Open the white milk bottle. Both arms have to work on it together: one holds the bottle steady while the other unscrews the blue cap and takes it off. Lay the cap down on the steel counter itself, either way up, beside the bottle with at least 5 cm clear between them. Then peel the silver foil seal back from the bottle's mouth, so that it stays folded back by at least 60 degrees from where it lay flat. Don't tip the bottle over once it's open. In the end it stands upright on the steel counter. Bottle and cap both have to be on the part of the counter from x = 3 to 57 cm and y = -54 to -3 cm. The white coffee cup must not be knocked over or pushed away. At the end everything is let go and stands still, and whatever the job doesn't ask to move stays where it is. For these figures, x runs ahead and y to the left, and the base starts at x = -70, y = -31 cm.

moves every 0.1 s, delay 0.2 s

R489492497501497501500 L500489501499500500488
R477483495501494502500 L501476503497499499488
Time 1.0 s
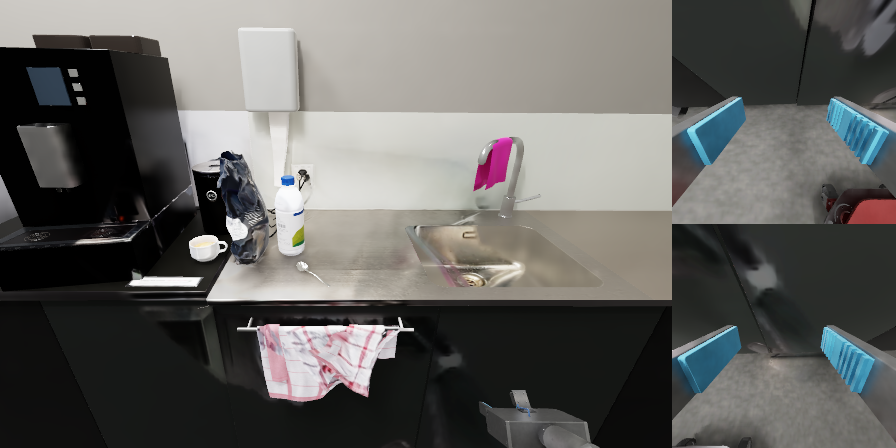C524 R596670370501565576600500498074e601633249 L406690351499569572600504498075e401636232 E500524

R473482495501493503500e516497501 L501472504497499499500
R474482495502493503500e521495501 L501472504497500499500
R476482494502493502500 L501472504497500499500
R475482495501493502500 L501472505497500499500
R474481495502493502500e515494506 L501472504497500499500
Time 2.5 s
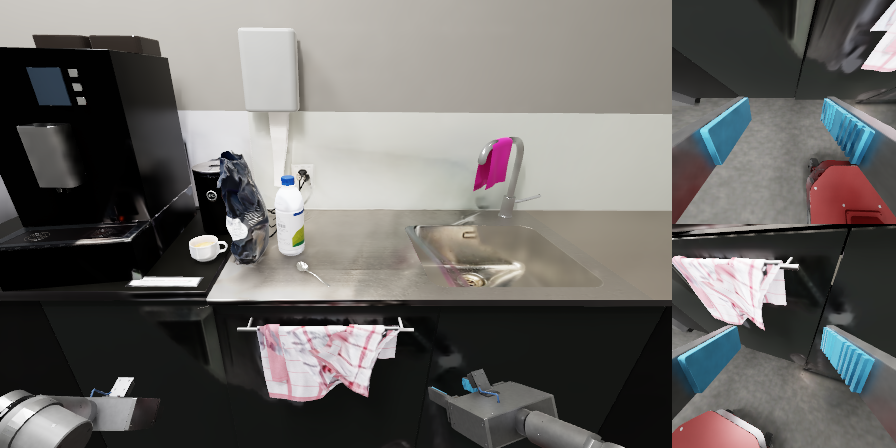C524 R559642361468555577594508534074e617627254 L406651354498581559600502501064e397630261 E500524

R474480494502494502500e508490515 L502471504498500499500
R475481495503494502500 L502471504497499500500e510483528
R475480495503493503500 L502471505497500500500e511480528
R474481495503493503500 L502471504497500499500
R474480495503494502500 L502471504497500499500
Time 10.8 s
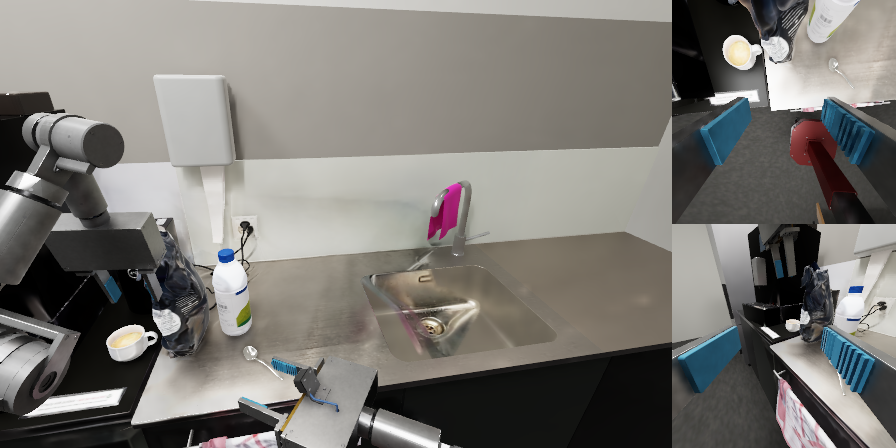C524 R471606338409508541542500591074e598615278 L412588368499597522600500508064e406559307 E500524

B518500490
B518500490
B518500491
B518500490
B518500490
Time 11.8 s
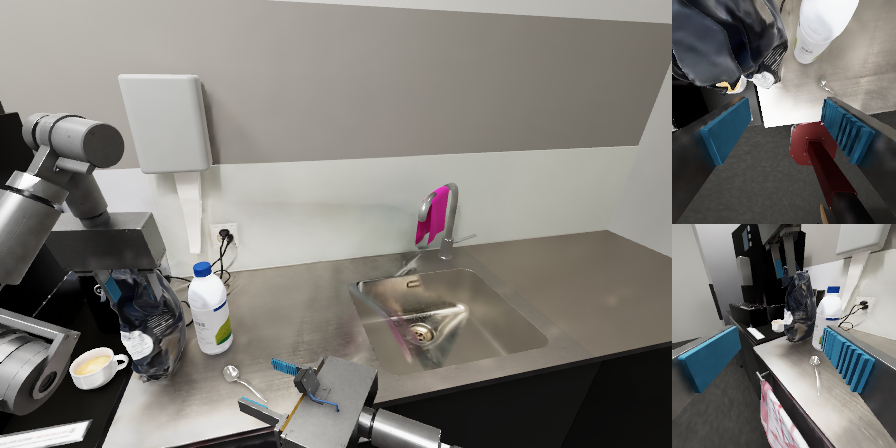C525 R470614342409508541541500591074e597622283 L410596371498597522600500509064e406566310 E500524

B518499490
B518499490
B518500490
B517500490
B517500490
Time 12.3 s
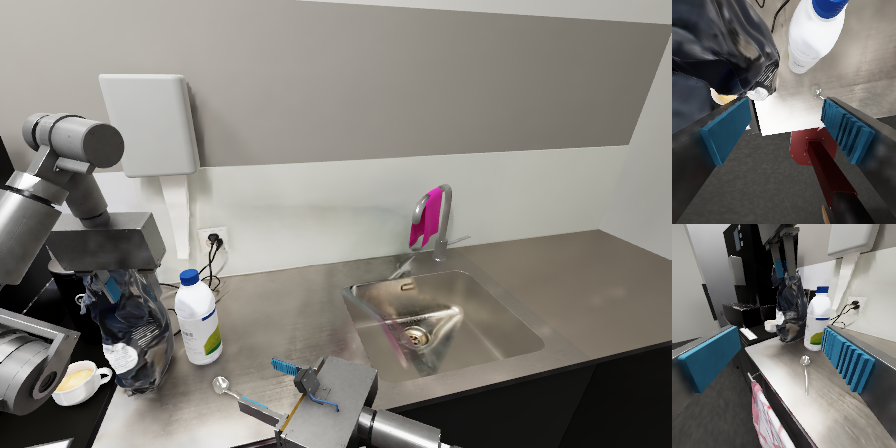C524 R468614337409508541541500591074e594622278 L408595367498597522600500508064e403566306 E500524

B518500491
B518500491
B518500491
B518500490
B518500490
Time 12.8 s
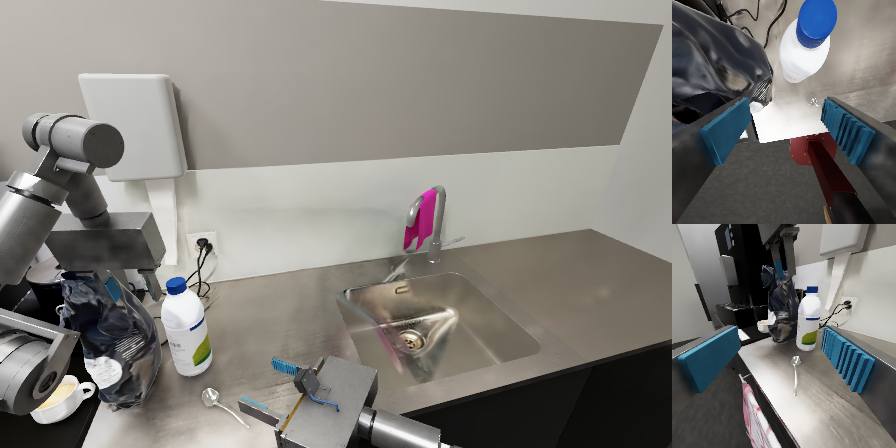C525 R470610339409508541541500591074e596619280 L410592369498597522600500508064e405562308 E500524

B518500490
B518500490
B518500490
B518500490
B518500490
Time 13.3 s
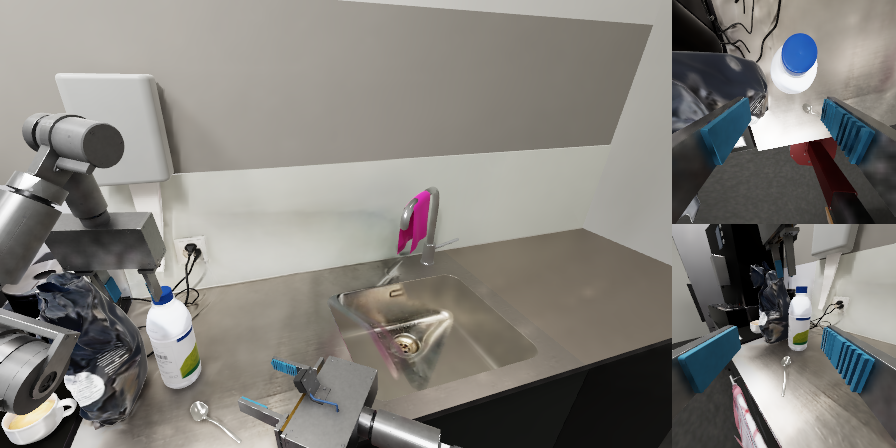C525 R470614340409508541541500591074e596622280 L410596369498597522600500508064e405566309 E500524

B518500490
B518500491
B518499491
B518499490
B518500490
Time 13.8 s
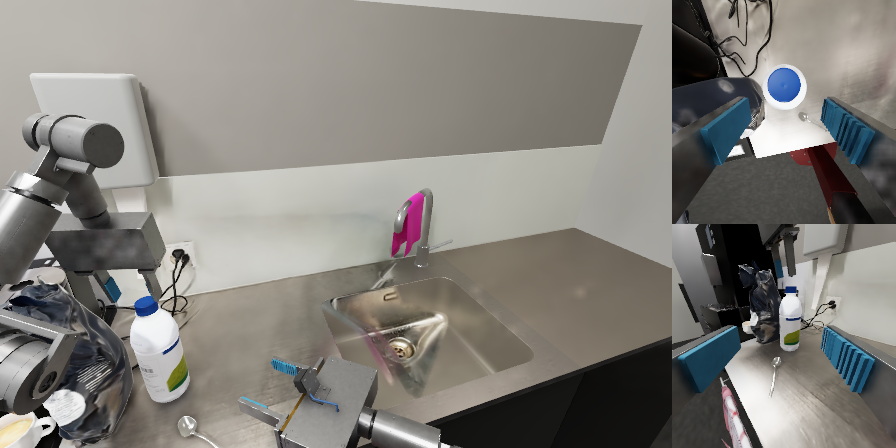C524 R471611342409508541541500591074e598619283 L411593371498597522600500508064e407563311 E500524

B518500490
B513500493
B508500496
hold
hold
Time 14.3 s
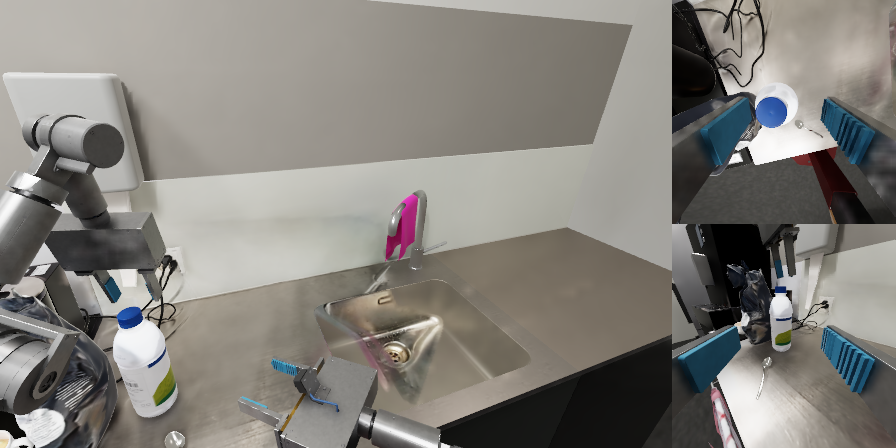C524 R469611341409508541541500591074e596619282 L409592370498597522600500509064e405563309 E501525

hold
hold
E604601
E604601
E557553
E512511
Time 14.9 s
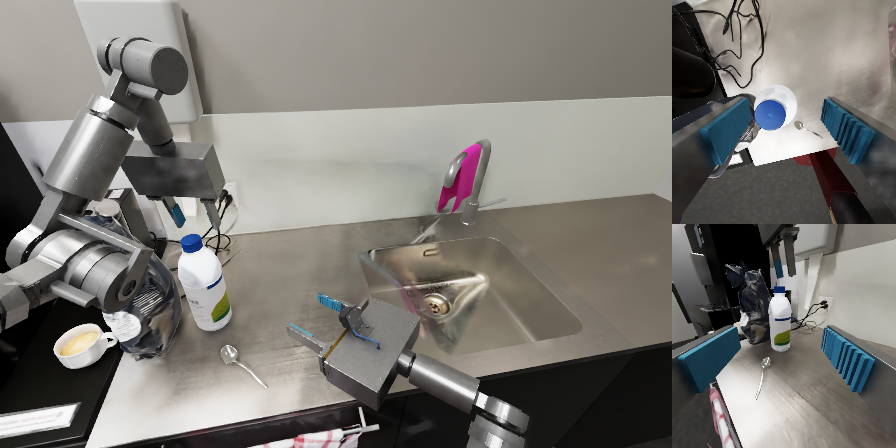C534 R488607342417508556556500583074e602616263 L433589381502597522600500492064e418560322 E511535

hold
hold
L494501497
L490502495499501500500
L491503496
L493505497
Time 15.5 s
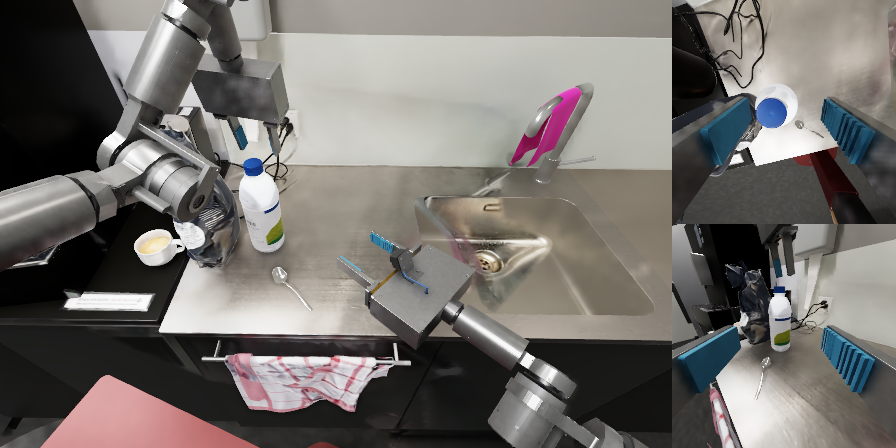C544 R507604342430508571571500570074e604612241 L461585390507597522596500471064e435557336 E521545

L495508498
L496508499499501500500
L496506499
L497506499
L499506500
